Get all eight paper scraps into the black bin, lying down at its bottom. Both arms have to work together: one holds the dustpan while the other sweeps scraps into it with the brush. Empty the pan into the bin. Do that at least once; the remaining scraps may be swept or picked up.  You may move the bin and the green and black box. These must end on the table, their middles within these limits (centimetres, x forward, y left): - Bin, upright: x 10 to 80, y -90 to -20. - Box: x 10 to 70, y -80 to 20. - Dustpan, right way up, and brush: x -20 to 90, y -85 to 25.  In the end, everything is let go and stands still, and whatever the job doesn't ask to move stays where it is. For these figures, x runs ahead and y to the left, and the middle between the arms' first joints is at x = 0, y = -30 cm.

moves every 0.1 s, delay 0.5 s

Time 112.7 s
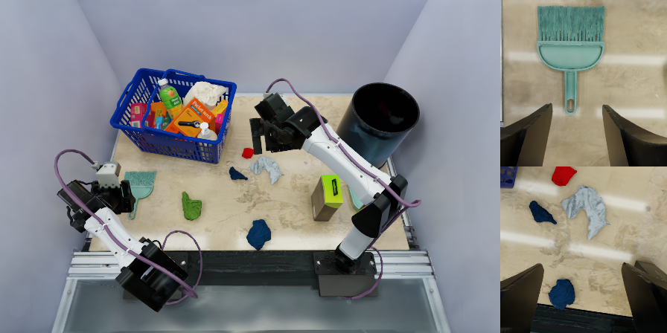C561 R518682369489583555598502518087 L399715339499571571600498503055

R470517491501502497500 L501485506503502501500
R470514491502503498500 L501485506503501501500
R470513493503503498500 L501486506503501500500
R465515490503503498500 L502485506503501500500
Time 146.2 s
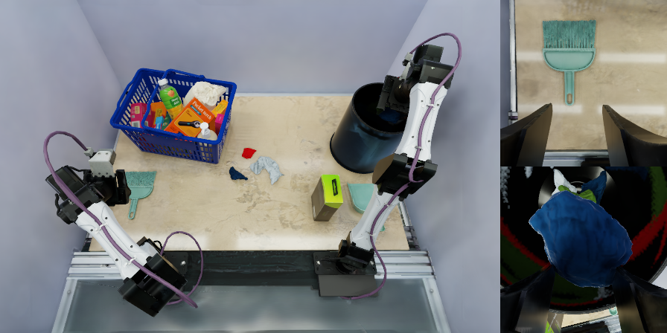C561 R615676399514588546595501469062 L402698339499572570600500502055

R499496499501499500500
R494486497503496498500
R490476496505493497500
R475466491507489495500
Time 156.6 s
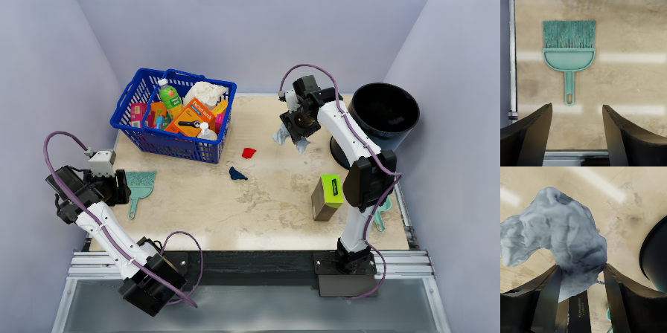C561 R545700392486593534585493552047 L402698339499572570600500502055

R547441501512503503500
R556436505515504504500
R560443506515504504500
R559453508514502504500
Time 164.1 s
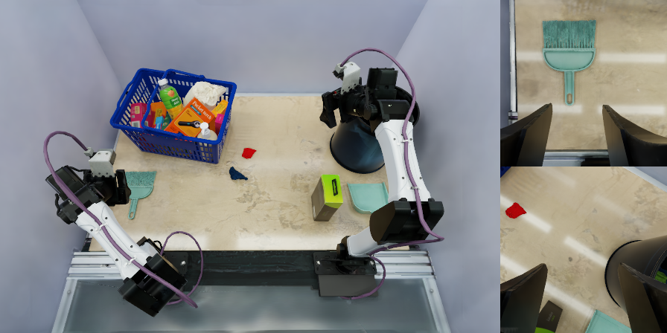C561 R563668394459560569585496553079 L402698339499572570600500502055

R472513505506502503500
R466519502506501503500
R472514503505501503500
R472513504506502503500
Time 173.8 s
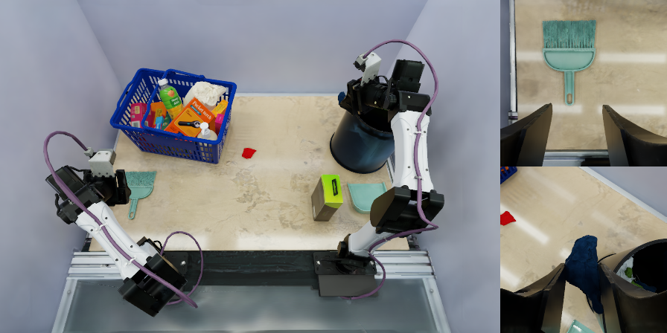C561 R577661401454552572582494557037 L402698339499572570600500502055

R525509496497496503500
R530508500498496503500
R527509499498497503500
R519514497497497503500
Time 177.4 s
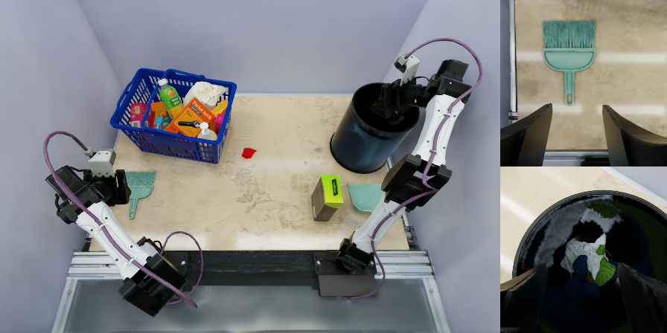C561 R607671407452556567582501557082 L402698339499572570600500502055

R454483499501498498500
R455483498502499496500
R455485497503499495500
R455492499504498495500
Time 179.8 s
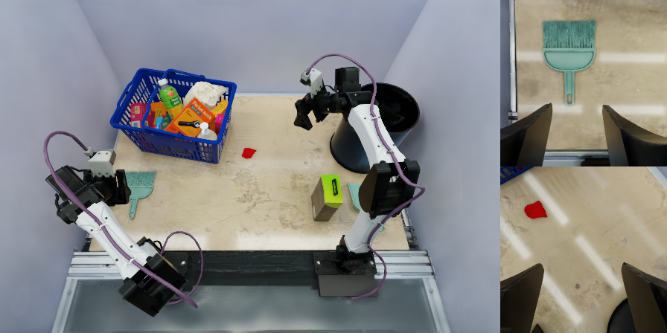C561 R544687405438562548562500579087 L402698339499572570600500502055

R475524503503501499500
R469533501502500498500
R473530500
R473530501501500498500
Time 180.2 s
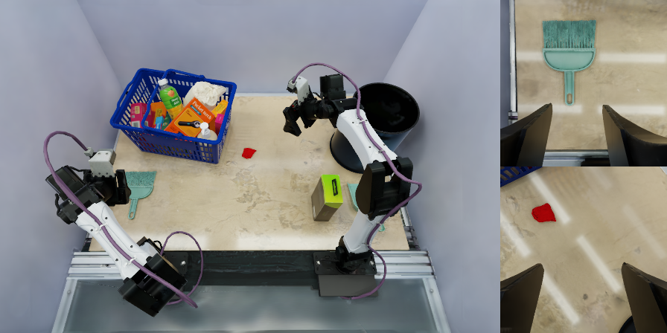C561 R535692403437562546558499581087 L402698339499572570600500502055

R475528503
R470531502502501499500
R474528500
R474529500502500499500
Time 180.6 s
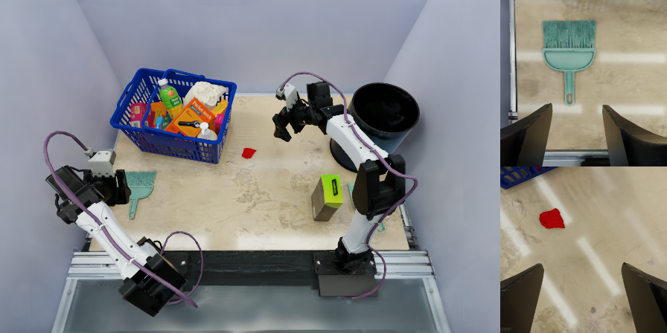C561 R527699402435563544555499583087 L402698339499572570600500502055

R475529502503501499500
R472532502503501499500
R476528501
R482528500501501499500
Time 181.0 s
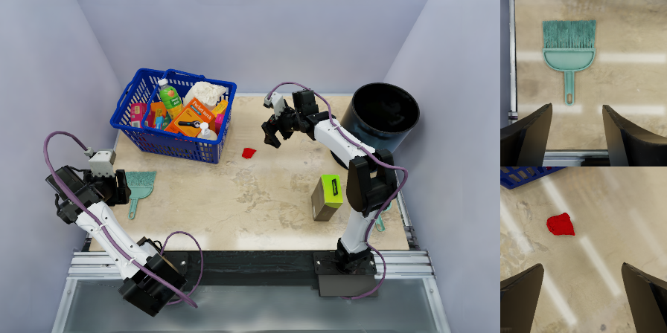C561 R519707401435564541552499585087 L402698339499572570600500502055

R489523502
R491522503502503499500
R491523500501502499500
R491521499
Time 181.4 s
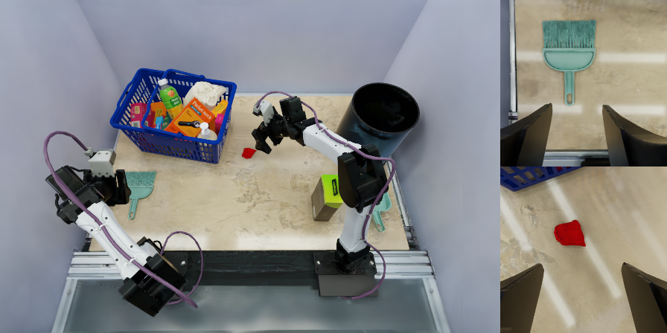C561 R511715400434564538549499587087 L402698339499572570600500502055

R492517499500502499500
R494514500
R494513499
R493512500501502499500
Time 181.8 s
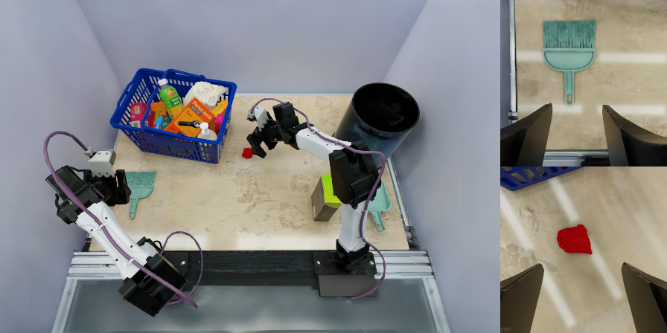C561 R507722400434565537548500588087 L402698339499572570600500502055

R493512500501502499500
R494511499501502499500
R496508500502503499500
R496504501502503499500
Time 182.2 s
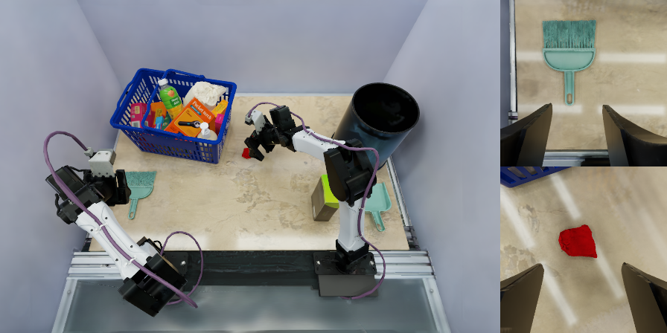C561 R506727399434566535548501588087 L402698339499572570600500502055

R497502501502503499500
R498503500502503499500
R498503500502503499500
R498503500
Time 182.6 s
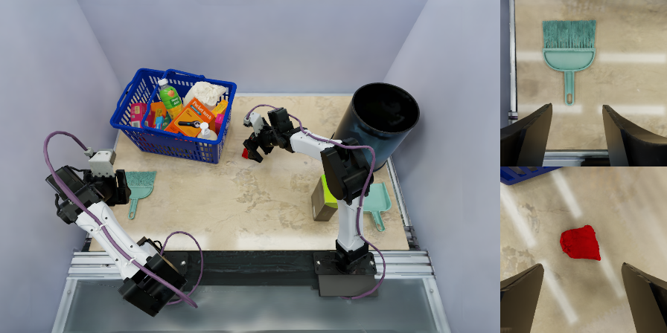C561 R505729399434567534547502588087 L402698339499572570600500502055

R499502499
hold
hold
hold
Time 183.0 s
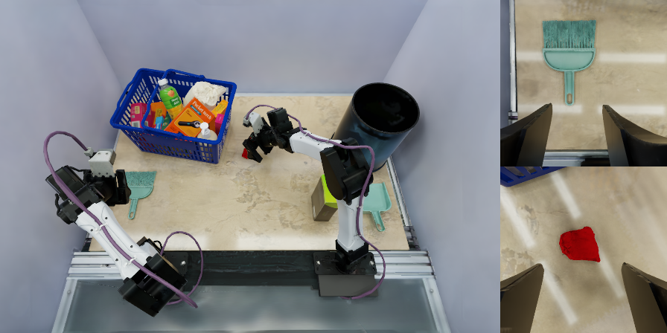C561 R504729399434566535548501588087 L402698339499572570600500502055

hold
hold
R495510504501499501495
R489522507502500501495
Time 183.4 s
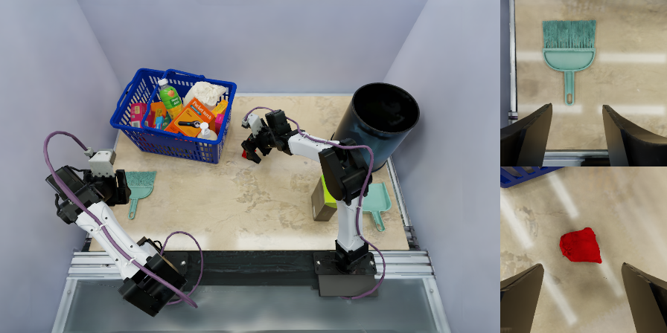C561 R504730399435567537550499587087 L402698339499572570600500502055

R488528507501499501491
R489532503499499500491
R493522501499499500491
R496510503500500500491
R497503504501500501491
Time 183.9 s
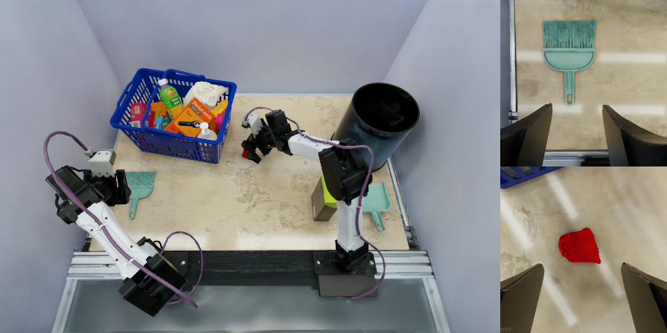C561 R503731400435566538550499587085 L402698339499572570600500502055

R498503502500500500491
R498504501500500500491
R499504501499500500491
R499504501499500500491
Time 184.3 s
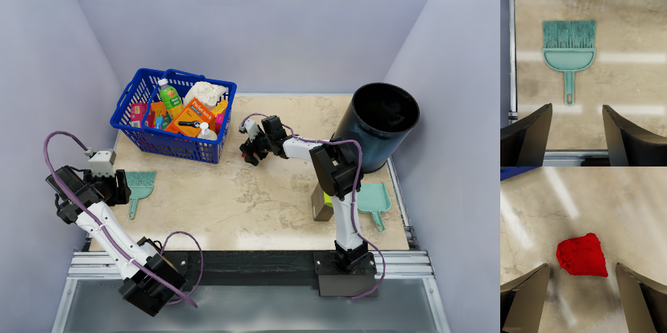C561 R501739400435567537549499587073 L402698339499572570600500502055

R499505500499500500491
R499504501499500500491
R498501501500500500491
R498500501500500500491
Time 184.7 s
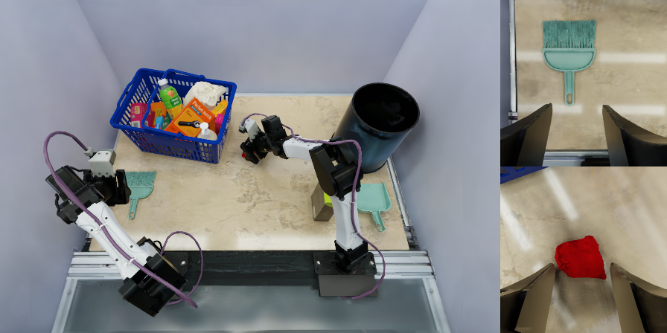C561 R501739400435566538549499587060 L402698339499572570600500502055

R499500501500500500491
R500499500499500499491
R502498498499499499491
R507487494498499498491
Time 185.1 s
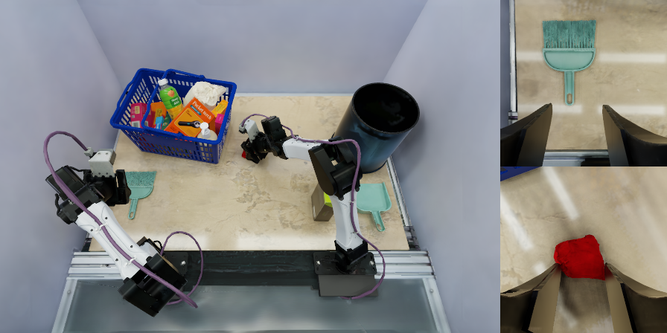C561 R501740400435566537550500587048 L402698339499572570600500502055

R512476489497499498491
R522461488497501497495
R531446488497502497495
R541433493500504498495
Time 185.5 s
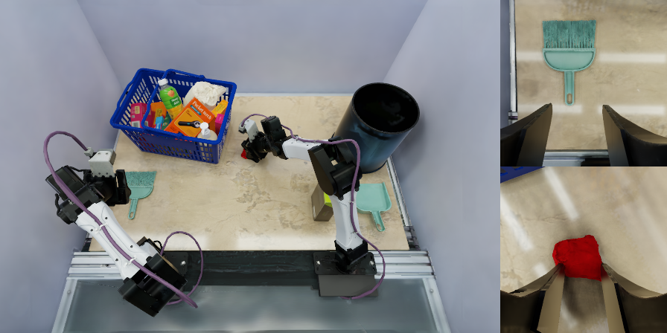C561 R500740401435566537550500587041 L402698339499572570600500502055

R552430497501506497506
R560432499500508496500
R561436497499508496500
R560436496499507496500
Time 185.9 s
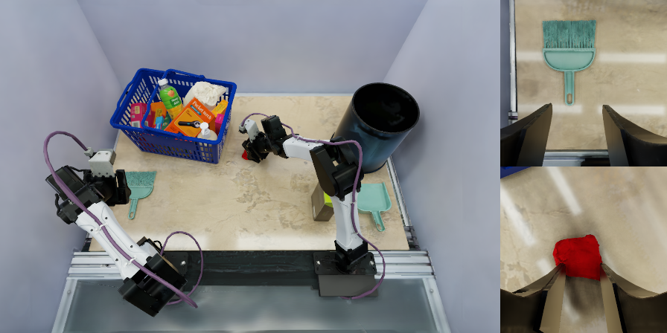C561 R502738398436569535550502587039 L402698339499572570600500502055

R560434495500507496500
R560434493500507496500
R559434491501507496500
R560436489500507496500
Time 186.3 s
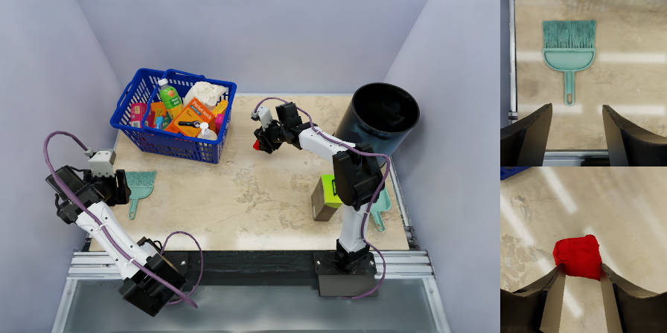C561 R515719399440569540556501583039 L402698339499572570600500502055

R560438487500507496506
R561440486500508496500
R500500500500500500500
R500500500500500500506
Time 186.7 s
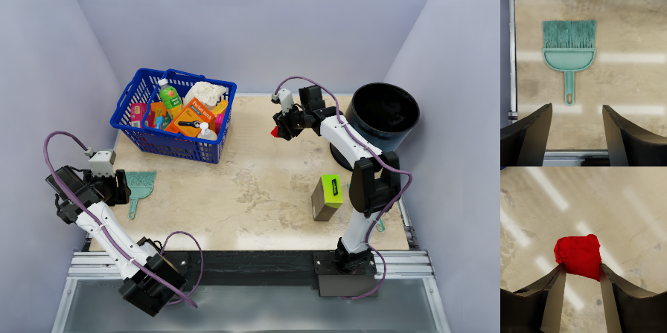C561 R531702402446570547564498577036 L402698339499572570600500502055

R490511498
hold
R508493500501502500506
R508493500
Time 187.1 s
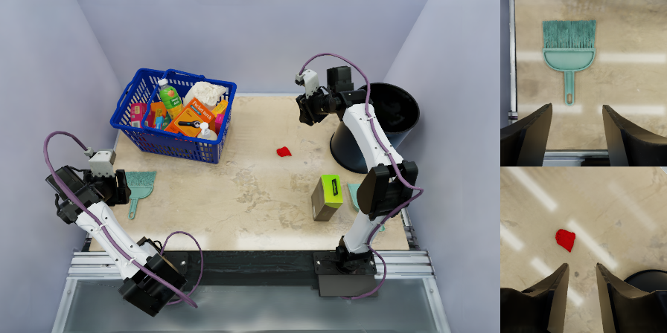C561 R548685405453570554572495569031 L402698339499572570600500502055

R507493500
R507493500501501500506
R505493499
R502494498
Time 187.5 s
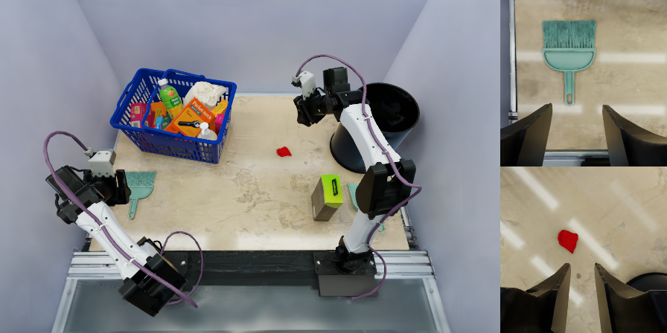C561 R545688404452571552570496571027 L402698339499572570600500502055

R500496497500500500506
R499498496
R499497497
R499497498501499500506
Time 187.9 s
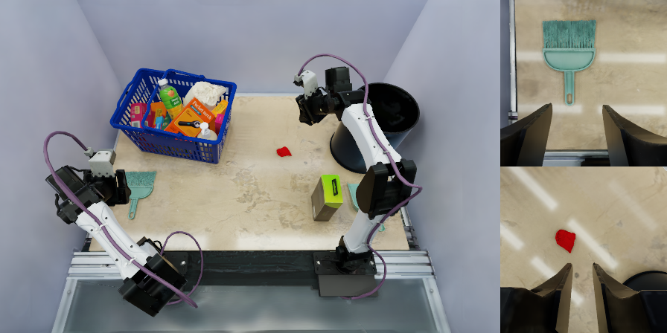C561 R546688405453571553571495570022 L402698339499572570600500502055

R499497498
R499497499
R499498499501499500506
hold
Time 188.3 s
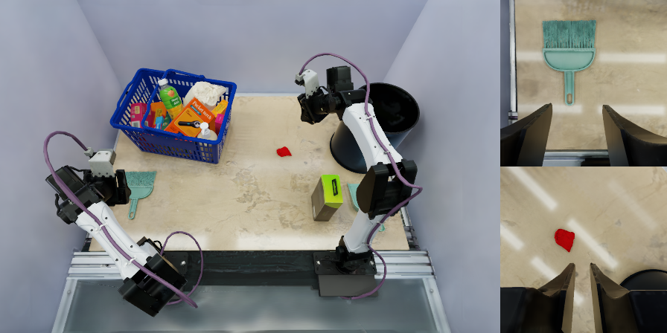C561 R547687405453571553571495570018 L402698339499572570600500502055

R499502500
R499503500500500500506
R499503500
R499503500
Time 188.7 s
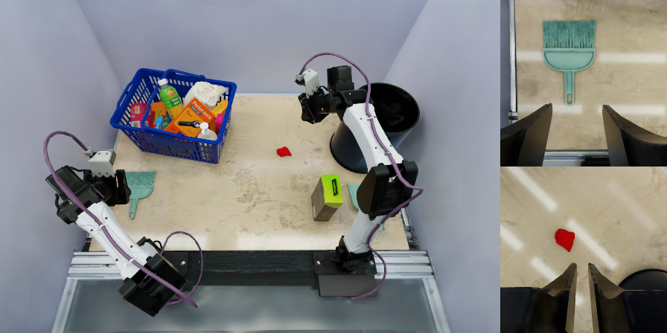C561 R547686405453570553571495570014 L402698339499572570600500502055

R500503500500500500506
R500503500
hold
R500500501500500500506
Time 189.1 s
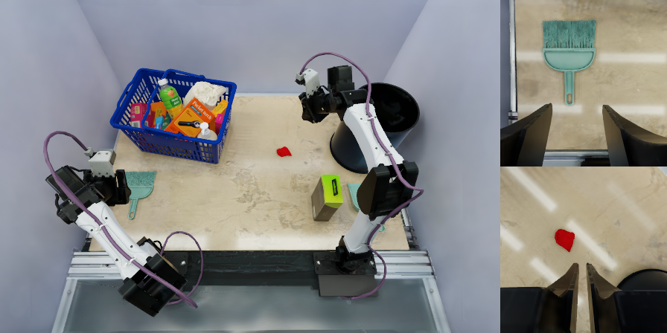C561 R547686404453570553571495570008 L402698339499572570600500502055

R500499502
R500498502
R499498502501500500506
R500498502
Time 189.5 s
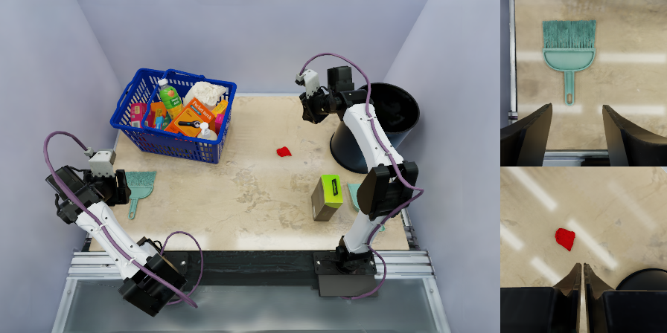C561 R547687404453571553571495570004 L402698339499572570600500502055

R498513503498507499540
R496528504495515498540
R496532504494516498540
R492540500492517497540
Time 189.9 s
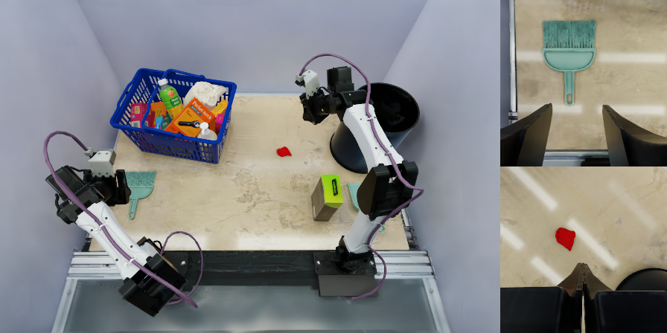C561 R547687404453571553571495570000 L402698339499572570600500502055

R492542502492517497540
R492551501490519497532
R494546501491515497511
R493550501490515497505
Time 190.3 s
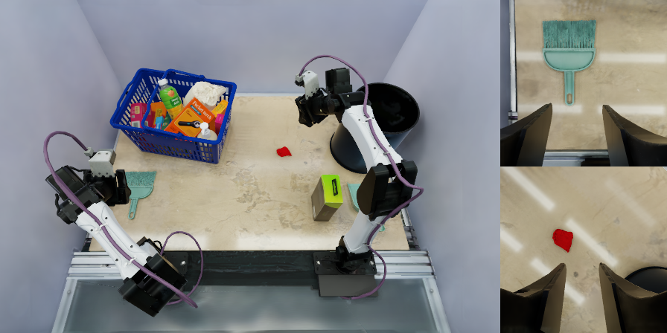C561 R547690405457572554575495566040 L402698339499572570600500502055

R493552501491514497500
R490555501491514497500
R491550499492512498500
R494546499492509498500
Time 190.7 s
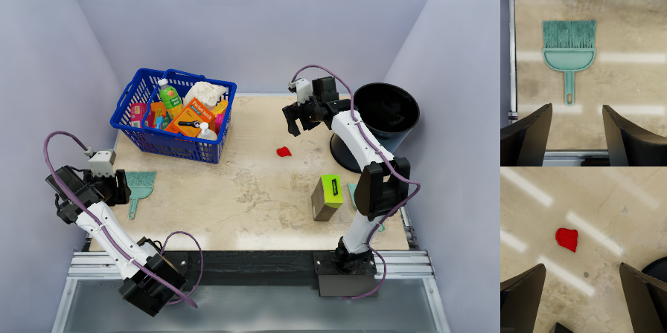C561 R544699404466576556583497556085 L402698339499572570600500502055

R497540500494507498500
R498537500495505498500
R497537498494504497500
R497534496494503497500
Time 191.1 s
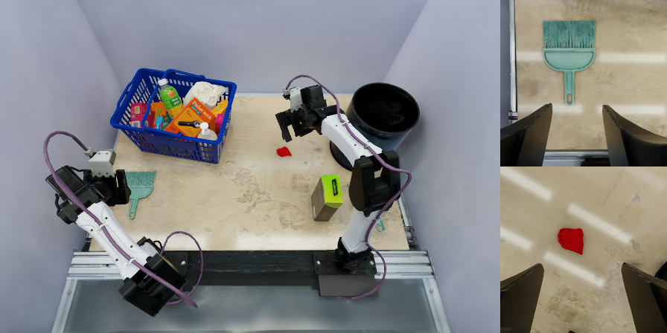C561 R541710404472580553588499547087 L402698339499572570600500502055

R497531496494502497500
R498528496495502498500
R499528496495502498500
R499529495494502498500
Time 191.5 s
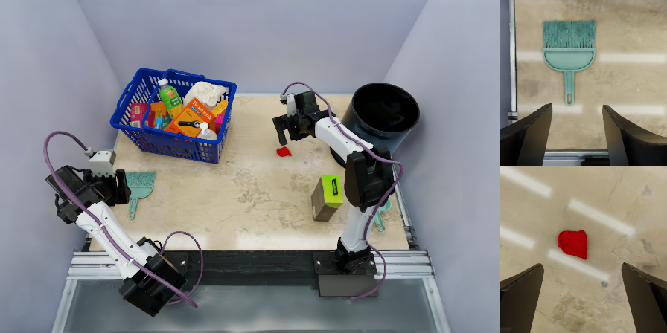C561 R540718405475582552590500543087 L402698339499572570600500502055

R499529494494502497500
R499527494494502497500
R499523494495502497500
R500520494495502498500
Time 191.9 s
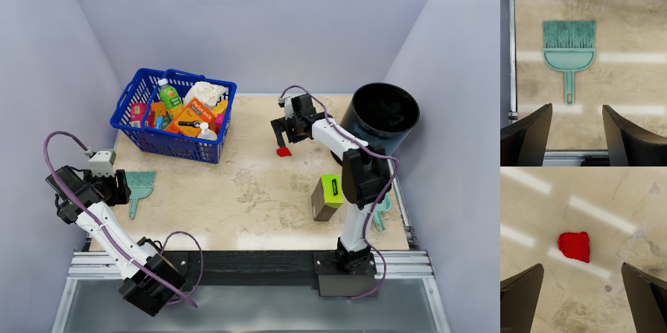C561 R539722405476583551591500542087 L402698339499572570600500502055

R501519494496502498500
R501519494495502498500
R501519494495502498500
R500516495496501498500
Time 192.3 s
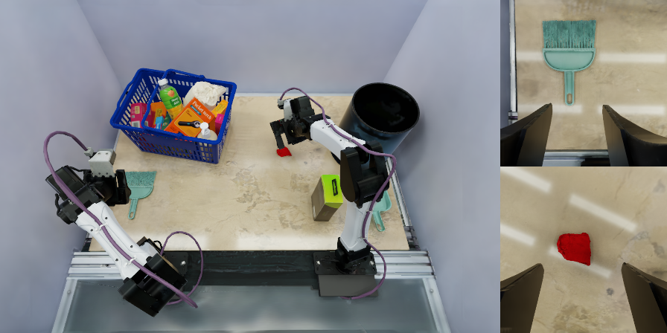C561 R539724405477583550591500542087 L402698339499572570600500502055

R500512495497501498500
R500505497
hold
hold
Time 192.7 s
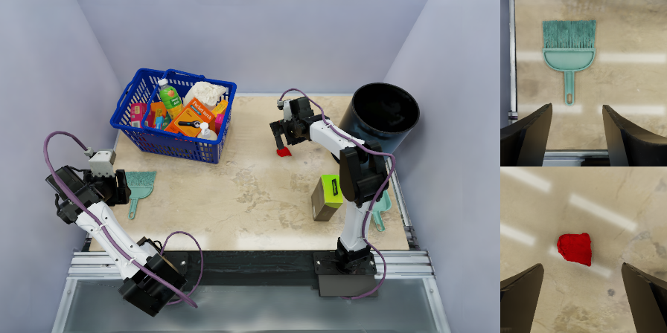C561 R538726405477584550591500541087 L402698339499572570600500502055

hold
hold
R495510503500499501495
R490522506501498501495
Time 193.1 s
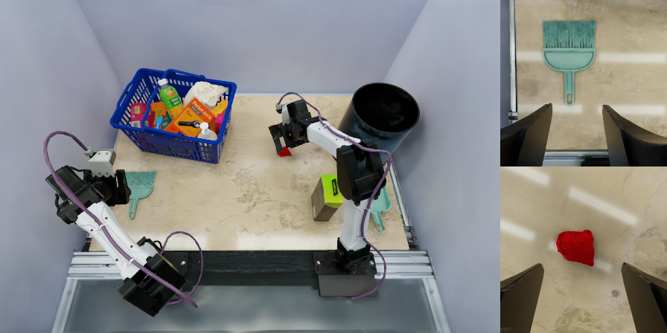C561 R538730403479586547591500541087 L402698339499572570600500502055

R490529507500498501490
R490531506500498501490
R494521505500499501490
R496512505501499501490
R496504504502499501490
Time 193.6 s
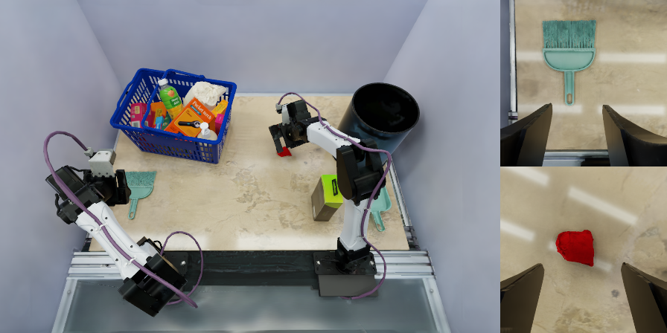C561 R538731404480586547592500540085 L402698339499572570600500502055

R497500503502499501490
R497499502502499501490
R497500501501499501490
R498500500501499501490
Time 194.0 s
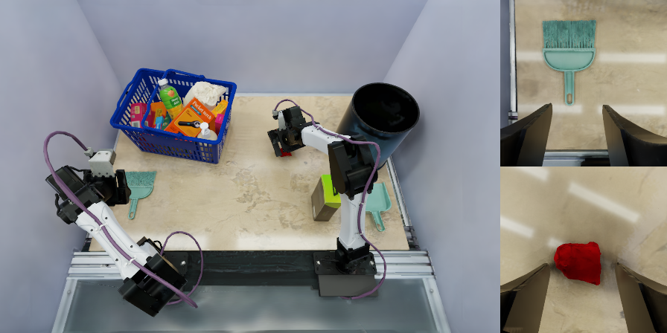C561 R537740404480587545591500541072 L402698339499572570600500502055

R498500500501499501490
R498500500501499501490
R498499500500499501490
R499499500500500500490
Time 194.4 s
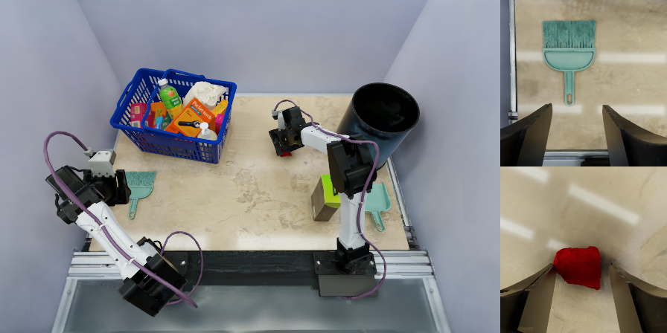C561 R536741405480587546591500541058 L402698339499572570600500502055

R499499498499500500490
R501494495498500500490
R503488492498500499490
R504471491499500500490
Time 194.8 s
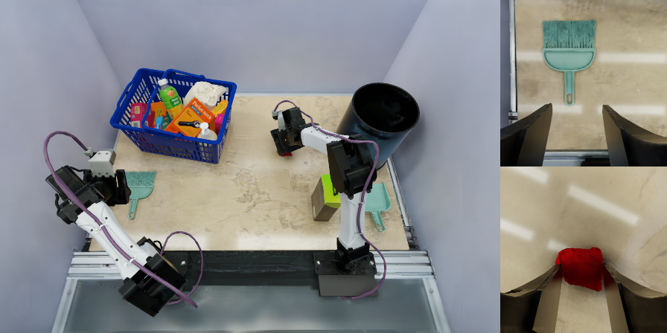C561 R536741405480586546591500541044 L402698339499572570600500502055

R505454490500500500495
R504455492501500500495
R502461497502500501495
R501473501502500501505
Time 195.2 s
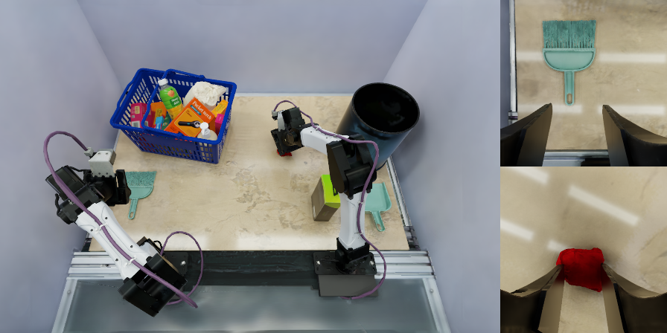C561 R536741405479586546591500541040 L402698339499572570600500502055

R501483501
R500484501
R500484502
R500484503
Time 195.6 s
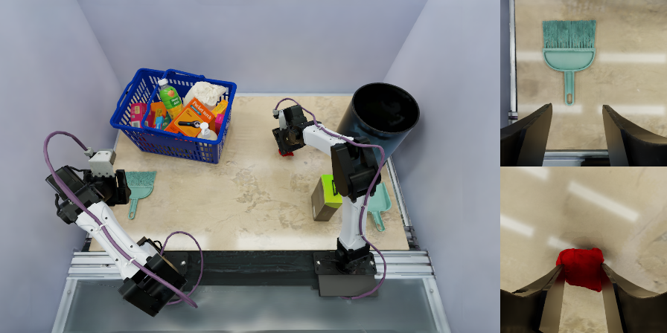C561 R537735402480587545591500541039 L402698339499572570600500502055

R500486503
R500489502
R500494502
hold
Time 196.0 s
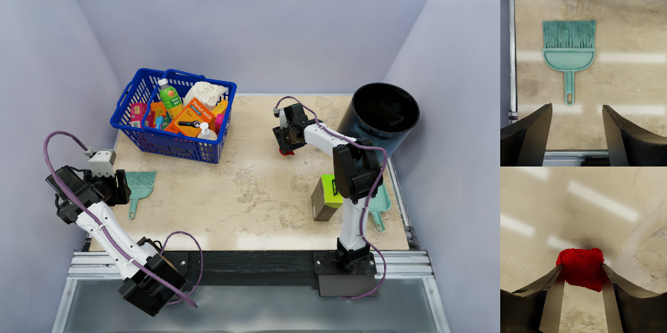C561 R537734402480587544591500542039 L402698339499572570600500502055

R501503500
R501503500
R500503500
R500503500
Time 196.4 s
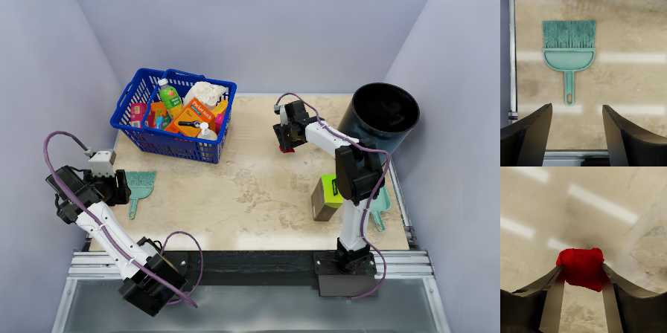C561 R537729402479586546591500542039 L402698339499572570600500502055

R500503500
R500503500
R500503500
R500503500
R500503500
R511483494499500499500
R522464489498501498500
R529443487499501498500
R534424491502502498500
R535417493504502499500
R535423489503502499500
R536433485501501498500
R537439482499501498500
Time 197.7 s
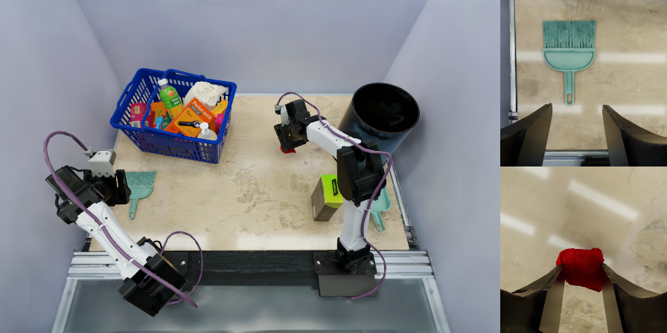C561 R539727401480588544591500541039 L402698339499572570600500502055

R538440482500501498500
R539438483501501499500
R542439483502501499500
R543440484502500499500
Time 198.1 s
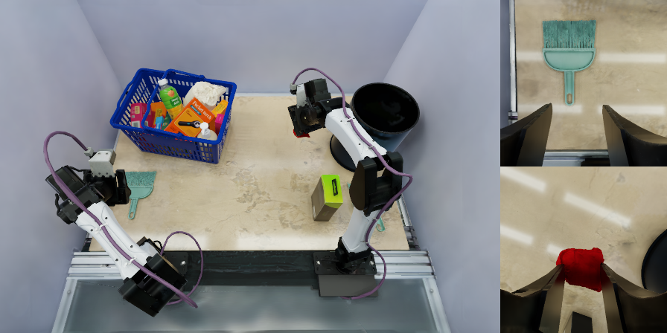C561 R548701402481583552593498538039 L402698339499572570600500502055

R548448487503499500500
R552457491502499500500
R551480496500498501500
R547498501497497501500
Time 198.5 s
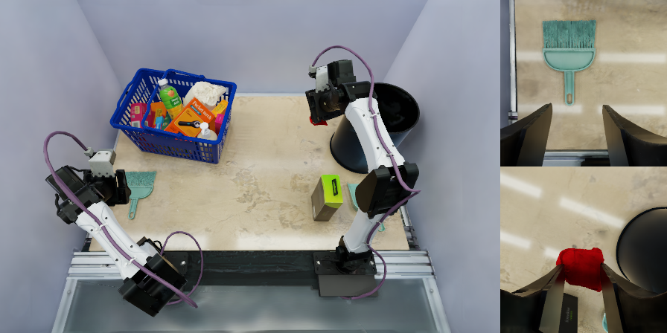C561 R560681401483581556594496535039 L402698339499572570600500502055

R541508502496496502500
R526509503497496502500
R526509505499496501500
R529510506499496501500
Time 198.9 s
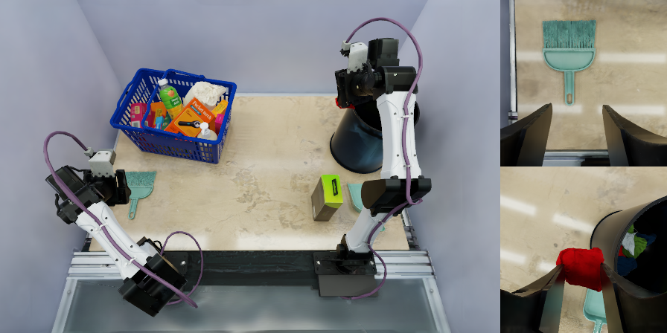C561 R576659400485573566595492530039 L402698339499572570600500502055

R538512509500497501500
R534512509
R532519508498498502500
R529520509498497502500
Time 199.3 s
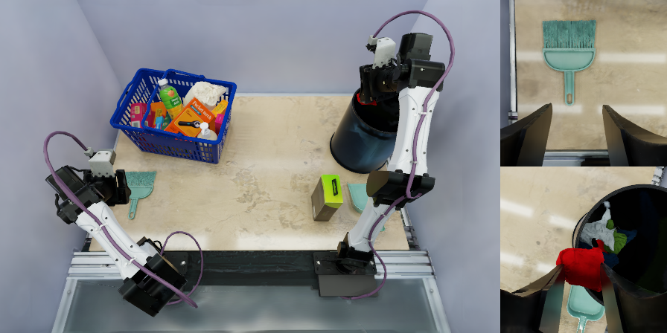C561 R590657401485573566595493529039 L402698339499572570600500502055

R533522510499497501500
R530521509
R526522507498498501500
R520521507498498502500
